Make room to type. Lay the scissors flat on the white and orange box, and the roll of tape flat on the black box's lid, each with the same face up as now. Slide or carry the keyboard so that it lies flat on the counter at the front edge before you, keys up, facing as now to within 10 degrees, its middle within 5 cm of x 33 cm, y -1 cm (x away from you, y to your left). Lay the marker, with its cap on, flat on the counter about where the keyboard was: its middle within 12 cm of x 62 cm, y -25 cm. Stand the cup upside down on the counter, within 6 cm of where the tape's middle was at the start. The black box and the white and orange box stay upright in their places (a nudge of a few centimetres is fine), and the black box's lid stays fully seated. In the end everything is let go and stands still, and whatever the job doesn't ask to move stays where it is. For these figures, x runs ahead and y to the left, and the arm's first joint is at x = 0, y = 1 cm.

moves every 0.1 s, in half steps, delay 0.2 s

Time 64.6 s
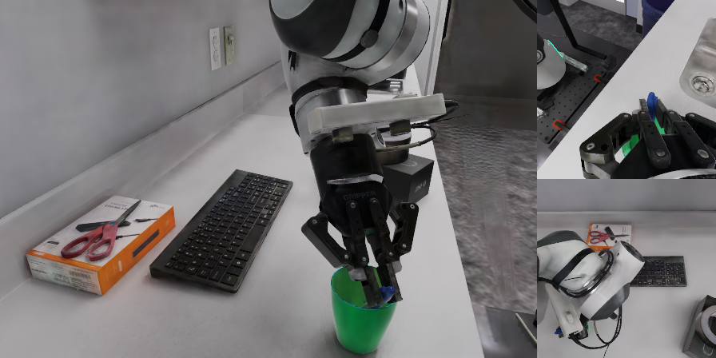C525 R529571329519569430403500474012e600453318

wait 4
R500460494509500503490
R503418486519500505490
R507386479527500508490
R513390477526500505490
R507448492512500502490
R502490501
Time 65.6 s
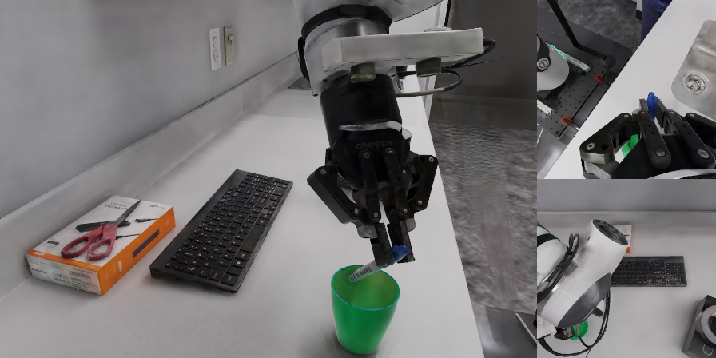C525 R530554326515579441403500474012e609450308

R498512506
R499504504
R500492500
hold
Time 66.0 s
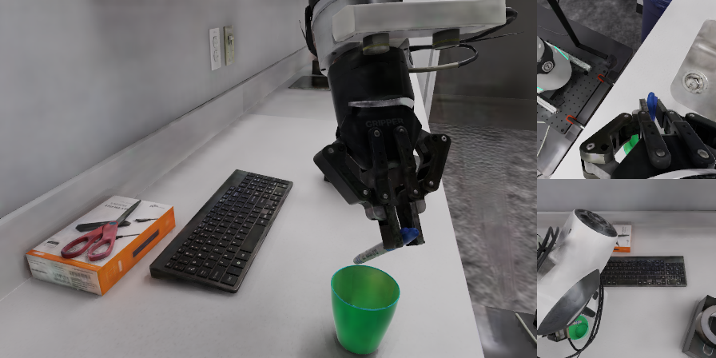C525 R530550325515581443403500474012e613450304

R499504502
R499504502
hold
hold
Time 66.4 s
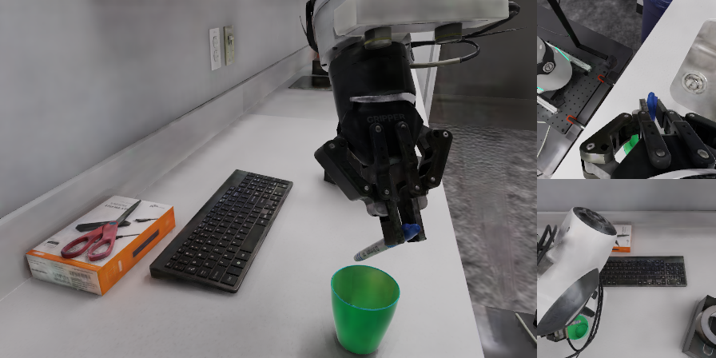C525 R530550325515581443403500474012e614450304

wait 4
R489508526504504499490
R477516551511508500490
R469522568513512498490
R471522564513510498490
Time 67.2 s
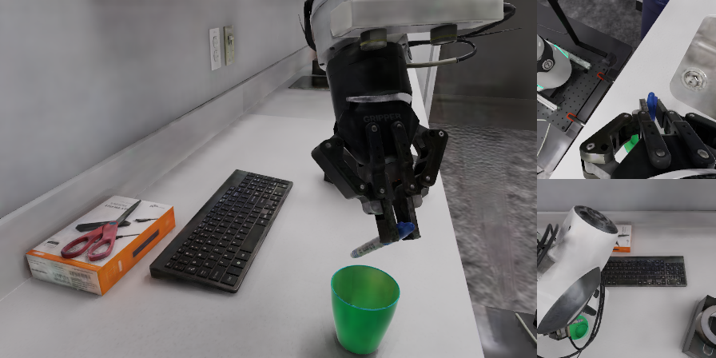C525 R528552330514583446403501477012e612450306

R471520562513510498490
R471518562513510498490
R471520564513510498490
R471520564513510498490
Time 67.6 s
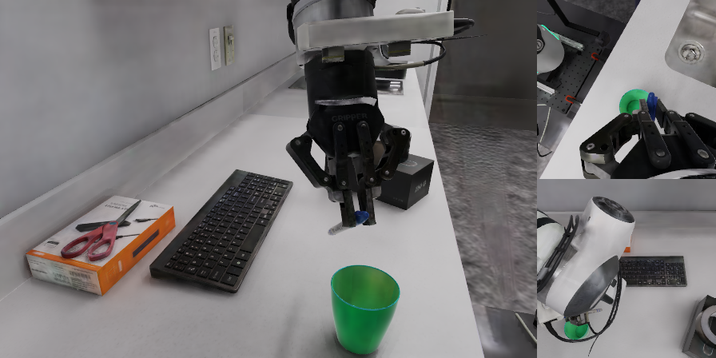C525 R522556343511588453401504484012e606451311

R471520562513510498490
R471520564513510500490
R469520563513510500490
R469520561513510498490
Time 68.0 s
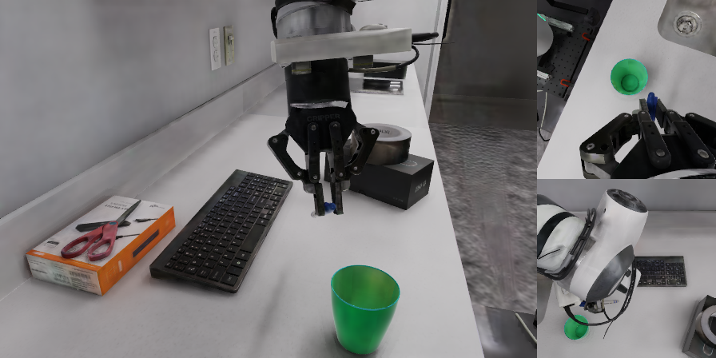C525 R517560355508591460401505491012e602452316

R466522560515510499490
R462522558515510499490
R460522558513510498490
R459520555513510498490
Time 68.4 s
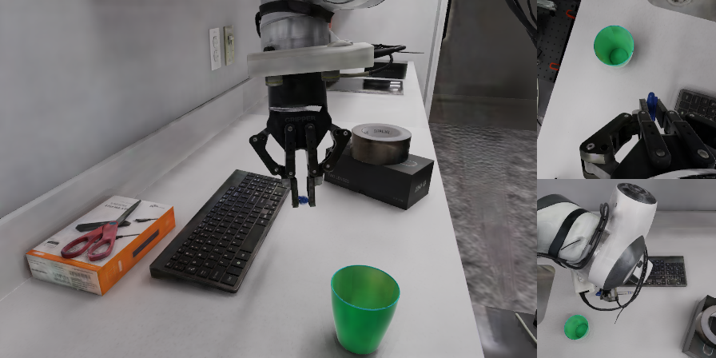C525 R510564369506595471400506500012e595455322

R455520554513510498490
R454520551515510499490
R450520550513510498490
R450520550513510500490
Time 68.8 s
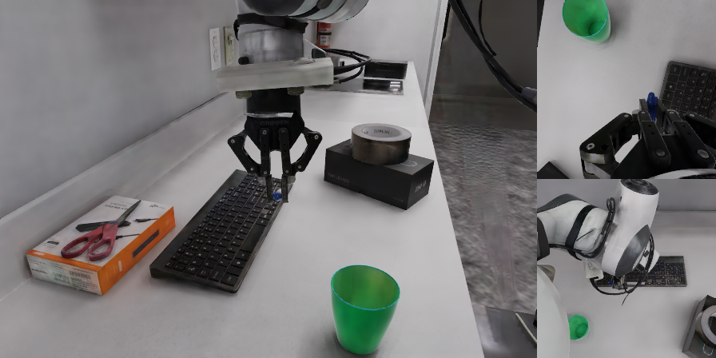C525 R501569380505598480400506507012e589459328

R447520547513510500490
R445520546515510499490
R445520542515510499490
R443520541513510498490
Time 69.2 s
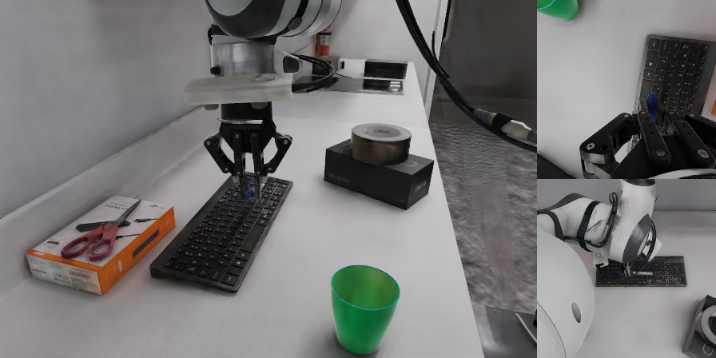C525 R491573390504599490401505515012e581465333

R444518543513512498490
R441518545513512498490
R443518541513510498490
R445520542513510500490
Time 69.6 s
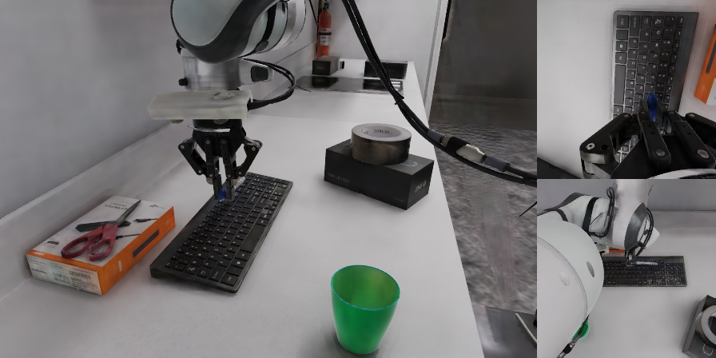C525 R479577399504600499403504523012e572472337

R444520543513510500490
R442518543513510498490
R445524540513510498490
R451528535513510498490
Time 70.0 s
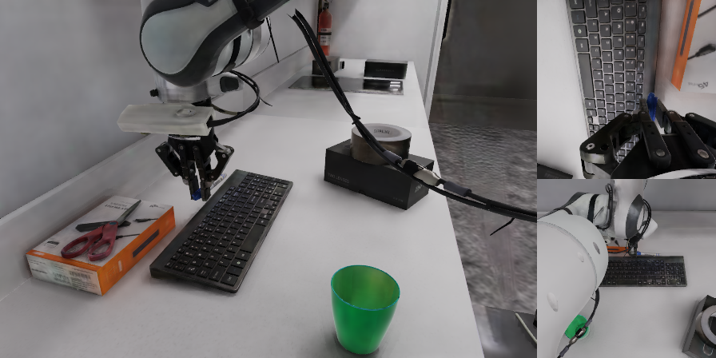C525 R468581407505600509404502530012e563482339

R473520522506506500490
R490526511
R499530502
R497536501
